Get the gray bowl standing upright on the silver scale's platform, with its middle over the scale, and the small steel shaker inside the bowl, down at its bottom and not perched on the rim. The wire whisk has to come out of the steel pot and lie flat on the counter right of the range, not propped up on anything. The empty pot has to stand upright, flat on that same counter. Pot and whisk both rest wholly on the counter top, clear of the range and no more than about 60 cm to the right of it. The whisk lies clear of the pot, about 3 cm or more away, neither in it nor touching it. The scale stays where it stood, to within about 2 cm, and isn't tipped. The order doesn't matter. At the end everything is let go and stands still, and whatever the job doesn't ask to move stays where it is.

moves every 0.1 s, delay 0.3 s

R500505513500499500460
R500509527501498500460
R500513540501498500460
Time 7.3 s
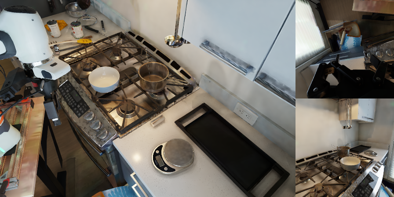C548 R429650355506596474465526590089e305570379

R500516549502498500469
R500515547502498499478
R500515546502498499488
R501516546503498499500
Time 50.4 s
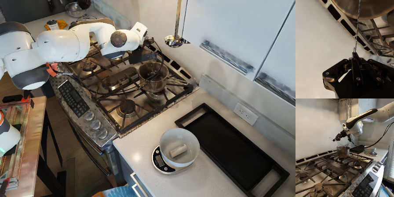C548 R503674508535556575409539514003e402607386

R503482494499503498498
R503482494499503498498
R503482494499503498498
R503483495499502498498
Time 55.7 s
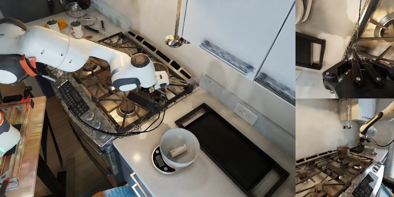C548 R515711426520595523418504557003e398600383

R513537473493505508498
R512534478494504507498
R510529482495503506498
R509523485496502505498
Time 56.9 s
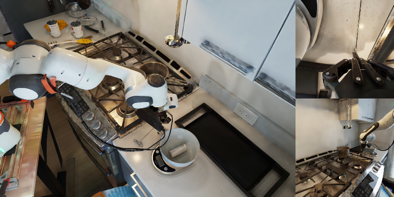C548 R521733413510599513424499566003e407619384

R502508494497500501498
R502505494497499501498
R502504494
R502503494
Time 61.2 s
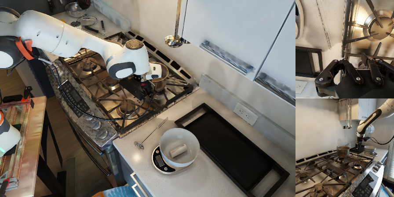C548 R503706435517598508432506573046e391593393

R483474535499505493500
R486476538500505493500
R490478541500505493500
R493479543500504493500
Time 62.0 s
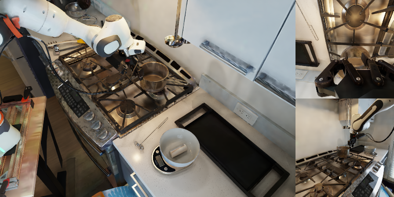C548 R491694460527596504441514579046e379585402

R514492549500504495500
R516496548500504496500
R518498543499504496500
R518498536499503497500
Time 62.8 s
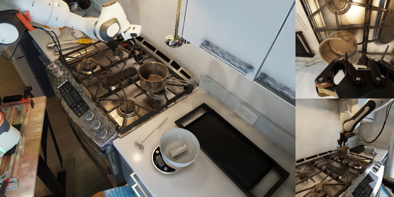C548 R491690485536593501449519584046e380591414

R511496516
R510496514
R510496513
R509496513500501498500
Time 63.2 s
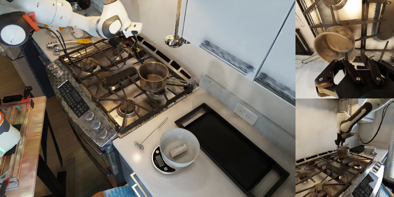C548 R493691491538593500451520585046e382594417

R508496511
R507497510
R506497507
R506496505
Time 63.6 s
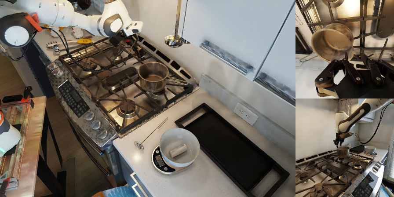C548 R494691494538592500452520585046e383596419

R506496504
R506496503
R505496503
R504497503
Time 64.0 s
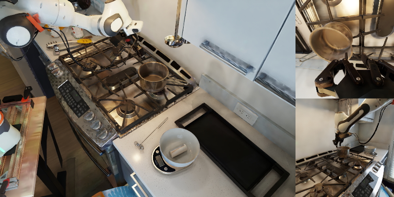C548 R494691495539592500452520585046e383597420

R503498503
R502499502
R501500500
hold
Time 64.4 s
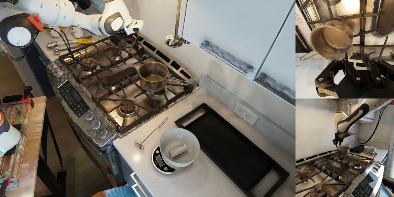C548 R495690496539592500453521586046e383598420

hold
hold
hold
hold
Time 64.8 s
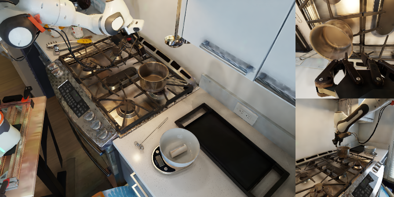C548 R496690496539592499453521586046e384599421

R505514500
R511527500
R517540501
R522547503
R520537505
R517526506
R514515506
R512507506
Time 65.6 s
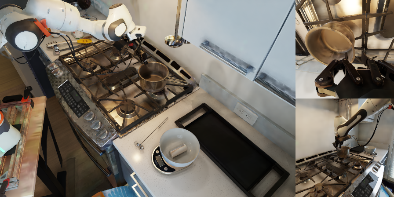C548 R499702495538592497453522585046e387604423

R510505505
R509505504
R508505503
R507504503
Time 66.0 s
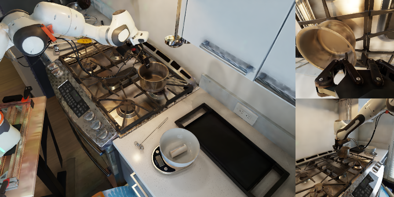C548 R501706495538592498453522585046e389609424

R506502503
R505501503
R505500503
R504500503502499499460
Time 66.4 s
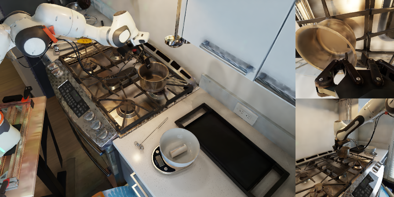C548 R502707495538592498453522586046e390610424

R504500502501499499460
R503501501501499500460
R502501500501499500468
R501501500501500500477
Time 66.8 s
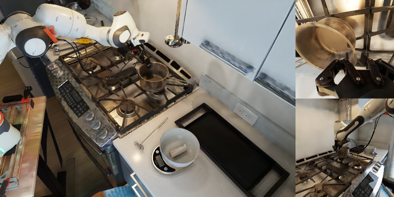C548 R503707496539592499453521586038e390610424

R499500500500500500487
R498500501500500501490
R497500501500500501490
R497500501500500501490
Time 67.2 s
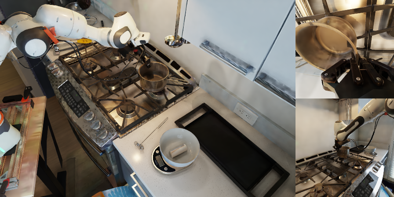C548 R504707496540592499452521585011e391611424

R497500501
R497500501
R498500501
R498500501
R495487494
R493473487
R491460480
R489447474
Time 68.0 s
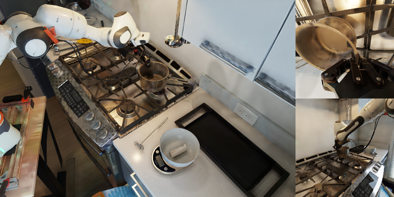C548 R504707496540592500452521585011e391611424

R489449476
R489457480
R489470485
R489480489
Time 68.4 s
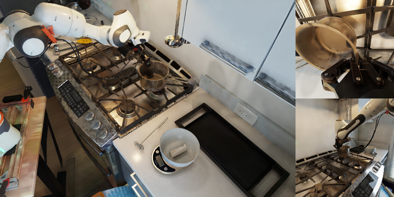C548 R503701493539592500452520585010e390607422

R491485491
R493485492
R496484493
R498485494
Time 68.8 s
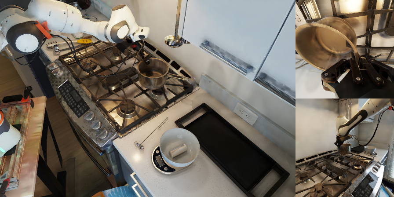C548 R502698492539592500452521585010e388603420

R500490495
R500496497
R501502499
R502504501
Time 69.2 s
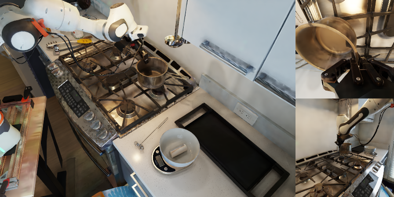C548 R500693490539592500452520585010e386600419

R502504502
R503502503
R504501503
R504501503
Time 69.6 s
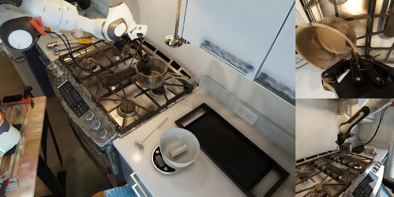C548 R500693489539592499452521585010e386599418

R504501504
R503501504
R504501504
R504501503
R504501502
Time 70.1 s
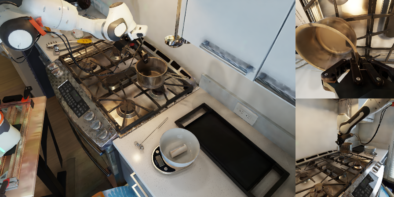C548 R500693489539592499452521585010e386599418

R503500501
R502500501
hold
hold
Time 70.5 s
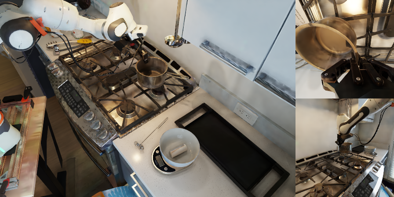C548 R500694489539592499452521585010e386599419

hold
hold
hold
R501496486500499500490
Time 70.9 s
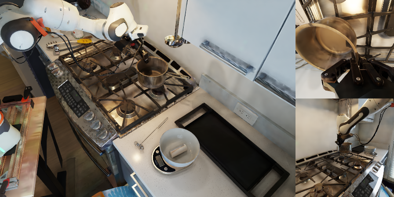C548 R501694490539592499452521585010e386600419

R503493471500498500490
R504489458500497500490
R502486447500496500490
R498483443500496500490
R493482443500495501490
R489481446500495501490
R487482449501494501490
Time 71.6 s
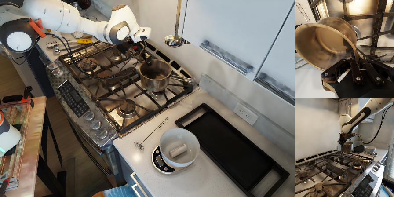C548 R506692478540592500451522584010e387597414

R486483451501494501490
R486483451501494501490
R486483451501494501490
R487483452501494501490
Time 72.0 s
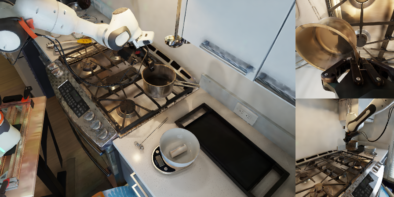C548 R509688465540592501448522583010e385592408

R487483453501494501490
R488483454501495500490
R489483454501495500490
R489482454501494500490
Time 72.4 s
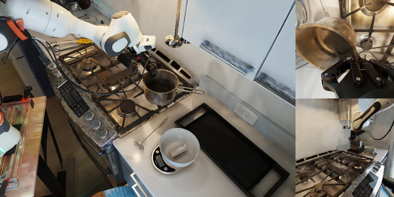C548 R510684448539592502445521580010e383587400

R490482455501494500490
R490482455501494499490
R491482456501494499490
R491482457501495499490
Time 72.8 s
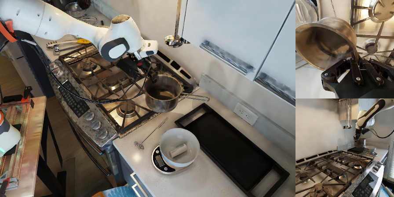C548 R511681435538592504442521579010e381584395

R491482457501495499490
R491482457501495499490
R491483457501494499490
R491483457500494499490
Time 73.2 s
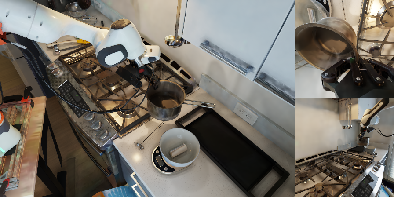C548 R513677419538592506439521576010e379582389

R492483456500495500490
R492483457500495500490
R493484458500495500490
R495485458501495500490
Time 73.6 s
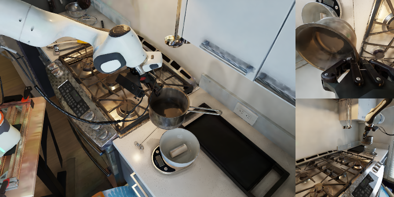C548 R515673407539592507436521574010e377580385

R497486459501495500490
R501488459501494500490
R504490459501494500490
R507492459501494500490
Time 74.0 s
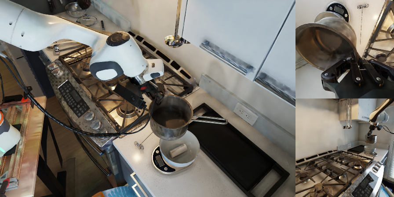C548 R515671392538592508433521572010e376580381

R511497460501495500490
R515502460501495499490
R518506461502495499490
R520510462502495499490
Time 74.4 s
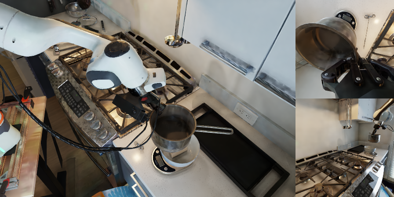C548 R516669377537592509430521568010e376580377

R522512462502495499490
R523512463502495499490
R525515464503495499490
R526517465503495499490
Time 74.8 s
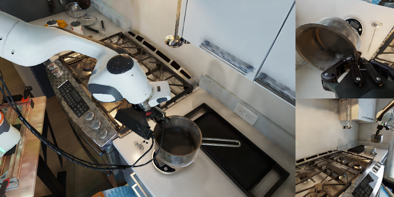C548 R519671364537592510427521565010e380583372

R527518465503495499490
R527522467503495498490
R527524469503495498490
R527526471503496498490
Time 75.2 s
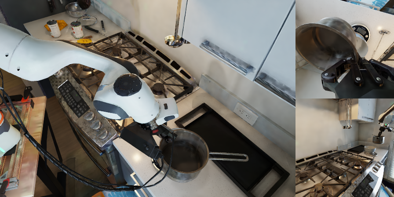C548 R524678350535593512424521562010e387591366

R525531476503496498490
R524534479503497498490
R522537482503497498490
R518540487503498498490
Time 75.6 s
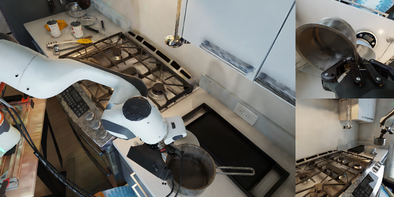C548 R529686341535593513422521559010e393599361

R515542491503499498490
R513536494503499498490
R512532496503500497490
R512526498502500496490
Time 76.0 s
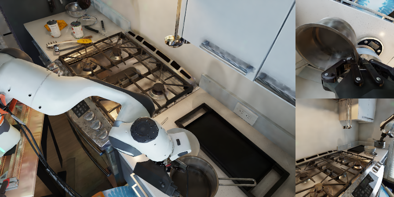C548 R532699336533593514420520557010e399609358

R511521499502500495490
R510515500502501496490
R509511500502501496490
R509508500502501496490
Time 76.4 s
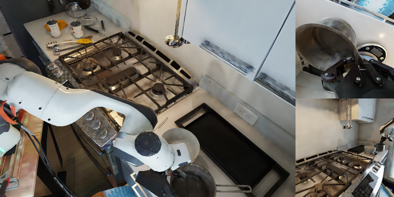C548 R533711334532593515419519556010e402617356

R509506500502501496490
R508505500502501496490
R508505500502500496490
R508505500502500496490
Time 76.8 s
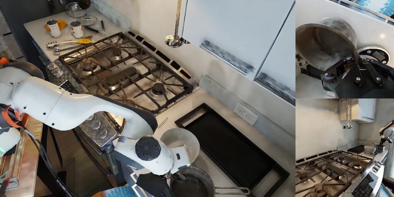C548 R533716334533593515420519556010e403619356

R507505501502501496490
R506504501502501497490
R505503501502501497490
R504503501502501498490
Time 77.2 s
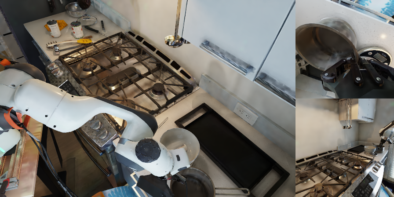C548 R534718334533593515420520556010e403621356

R504503501502501498490
R504503501502501498490
R504503502502501498490
R503503501
R502502501
hold
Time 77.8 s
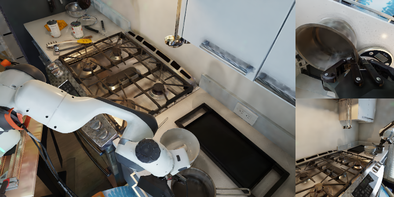C548 R535718334534593515420520556010e403621355

hold
hold
hold
hold
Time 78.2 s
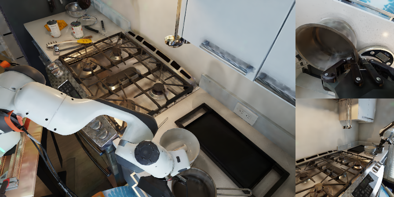C548 R536718334536592517421520557010e403622354

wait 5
R499501500500500500530
R499501500500500500530
R499501500500500500529
R496503500500499501520
R495504499500500502511
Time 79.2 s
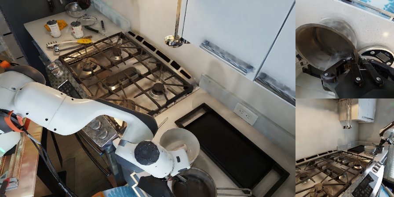C548 R536718334536592516421521557016e403622354

R495504499
R496503499
R496502499
R496501499
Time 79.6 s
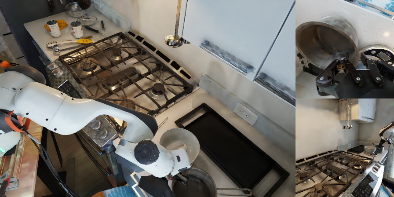C548 R536718335537592516421522557041e403622354

R497500499
R497500500
R498499500
hold
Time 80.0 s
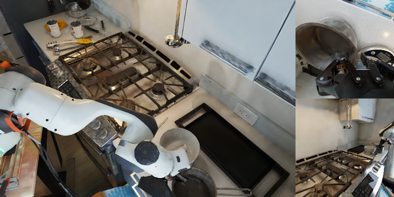C548 R536719334536592516421521557041e403622354

R494485497
R489471495
R478449495
R468433497
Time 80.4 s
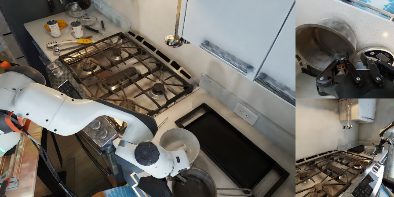C548 R535719334536592517420521557041e403622354

R461429504
R457432511
R464453515
R471473516
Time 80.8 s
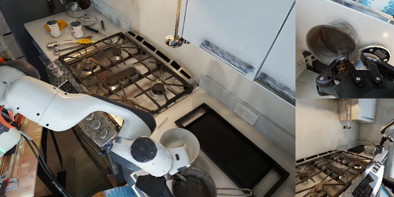C548 R533707331537592515421522557041e400615354

R480491514503500500500
R487500512504500500500
R492502510504500499500
R496499508503500498500
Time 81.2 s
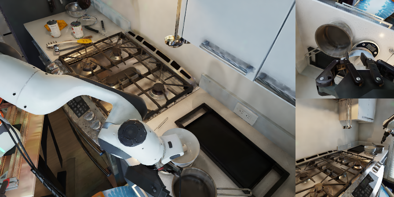C548 R525692331535593514420522556041e393601356

R498496508503500498500
R499495508503500498500
R499495507502500498500
R499496504
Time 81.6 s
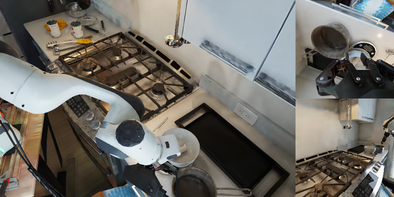C548 R523694332534593515420520557041e392600356

R499498501
hold
hold
hold
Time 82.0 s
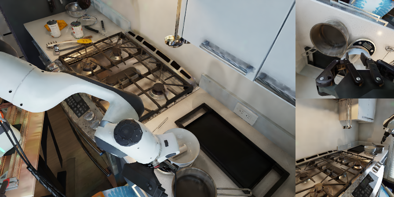C548 R523692334535592517421520557041e391599356

hold
hold
hold
hold
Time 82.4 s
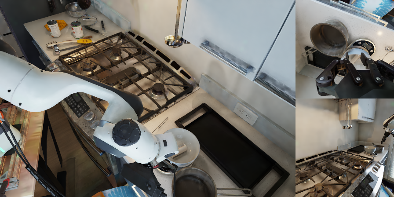C548 R523692334535592517420520557041e390598356

hold
hold
hold
hold
